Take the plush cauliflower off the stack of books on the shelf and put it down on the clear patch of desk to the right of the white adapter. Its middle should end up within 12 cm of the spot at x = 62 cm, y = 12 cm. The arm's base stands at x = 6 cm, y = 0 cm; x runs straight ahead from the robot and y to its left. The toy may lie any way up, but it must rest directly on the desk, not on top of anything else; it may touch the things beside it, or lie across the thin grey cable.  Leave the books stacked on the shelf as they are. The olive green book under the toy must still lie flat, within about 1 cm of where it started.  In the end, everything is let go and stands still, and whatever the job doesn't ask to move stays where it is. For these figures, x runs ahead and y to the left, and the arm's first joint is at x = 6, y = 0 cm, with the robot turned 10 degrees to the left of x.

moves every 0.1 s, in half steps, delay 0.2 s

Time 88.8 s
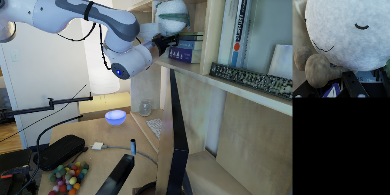C521 R529507464560468573576496435040e378492399

R430496454503490501500
R423502445504490500500
R417506437506492499500e460444424
R428508442507494496500e466452432
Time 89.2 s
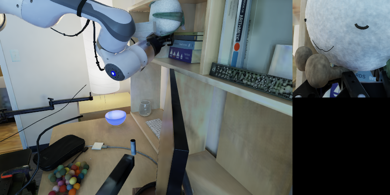C521 R522506460556467576579495439040e374486392

R427510438507494496500
R425512435509494496500
R438512439507496496500
R437518437509496496500
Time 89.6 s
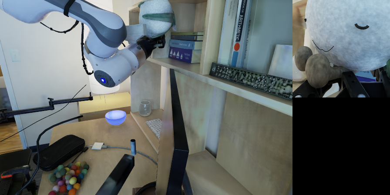C521 R511507453551464578582495443040e370480384

R435524437509494496500
R445524443507494496500
R445534440508494498500
R445540438510494497500
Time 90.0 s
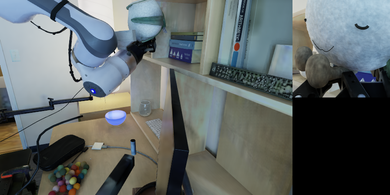C521 R501510446547460579585494447040e367476378

R454536445508494498500
R456548444508494498500
R456554444507494496500
R466548450507496496500
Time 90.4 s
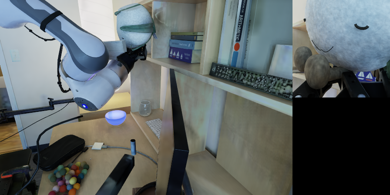C521 R491516441541456580587495452040e366475374

R469560451505496497500
R471570452505496497500
R481568458504496498500
R483578457502496499500
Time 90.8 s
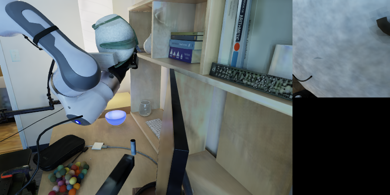C521 R482522436537451579590496456040e367476374

R483586457501496497500e558536531
R490578462e554536527
R491584460502498499500
R491588460502498499500
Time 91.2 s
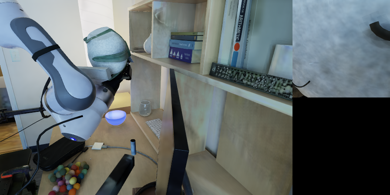C521 R475531432533448579591496459040e372478377

R494582465
R494590465500498500500
R496588466
R499584467499498498500
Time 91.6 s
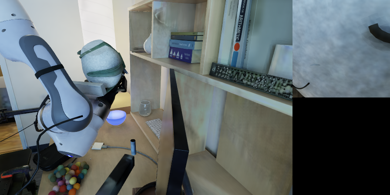C521 R471540428531445578592496461040e378483380

R506568472
R509560473
R511554477499500498500e545542509
R513550478
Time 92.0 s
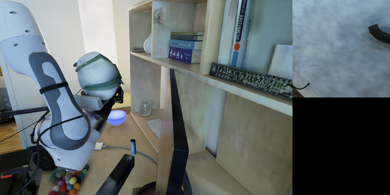C521 R467549426529444578593496462040e385489384

R513548478
R518544478
R517542480
R518540482497498499500
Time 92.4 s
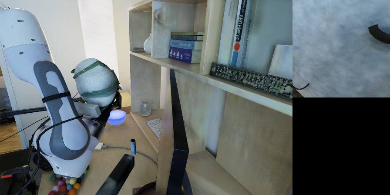C521 R465554424529443577593497463040e388492385

R518540482
R517540480
R518536482
R521530483
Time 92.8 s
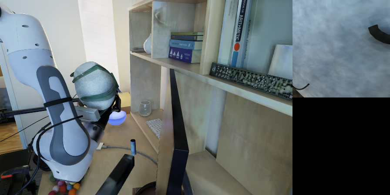C521 R464556424528442577593497463040e390494385

R521524485
R522522487
R522520487
R521522485
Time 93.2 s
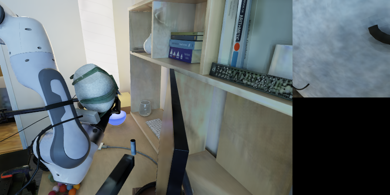C521 R464558423528442577593497464040e391496386

R518520487
R513516491
R507508496
hold
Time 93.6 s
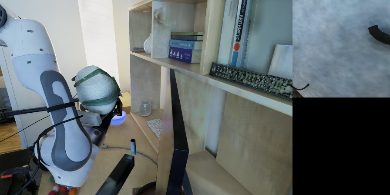C521 R466560422528443577593496463040e393497386

hold
R498496501
R497496499
R497496499
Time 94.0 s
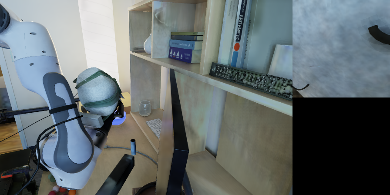C521 R467561421528444578593495463040e394499386

R497496499
hold
hold
hold
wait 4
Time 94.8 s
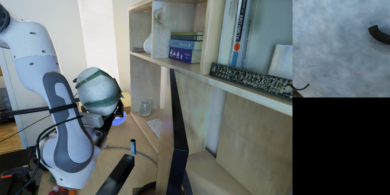C521 R467561422527444578593495464040e394499386

hold
hold
hold
hold
hold
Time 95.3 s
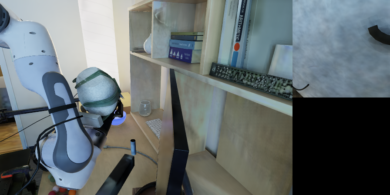C521 R467561421528444578593496464040e394498386

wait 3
R496532493493502504500
R491560482485502505500
R490572480481502507500
R487590478477502507500
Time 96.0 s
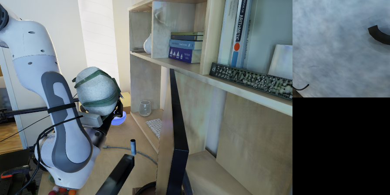C521 R466561421529444578593496463040e393498386

R486600480474502506500
R484594486476502505500e523532506
R486600489475502504500e523532506
R486604489473502504500
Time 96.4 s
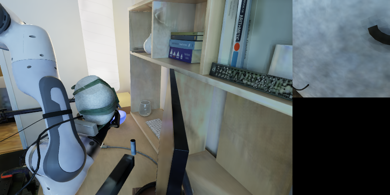C521 R465571417533453582593499462040e395500387

R489594487475502504500
R491598487475502504500
R491604487473502504500
R491596491476502505500
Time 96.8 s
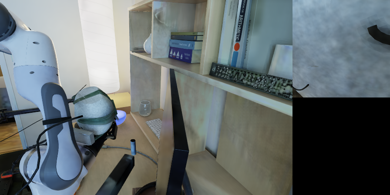C521 R463584415536464586592499461040e397503388

R490602494476500505500e521534505
R491606496474500506500e521534505
R492596497476500505500
R495600498477500507500
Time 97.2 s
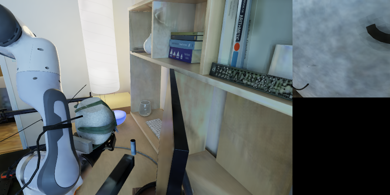C521 R462596413539476589591499459040e399507389

R495606498477498507500
R496598500479498506500
R496604500479498506500
R496610502477498507500e523544506
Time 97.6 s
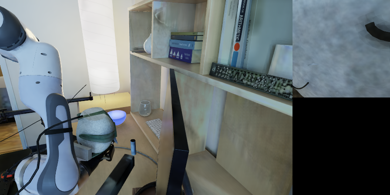C521 R461608412542488590591500458040e400509390

R499602503479498506500e522542504
R502604504482498504500
R505606502484498504500
R509610500485498501500
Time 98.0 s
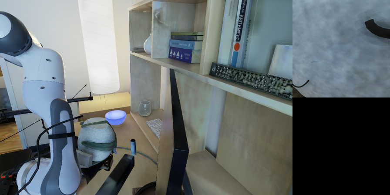C521 R459621412542501591591502458040e401513392

R511612499485498501500
R511604499483498502500
R511594499479500504500e516540501
R510582502478500504500e510526502
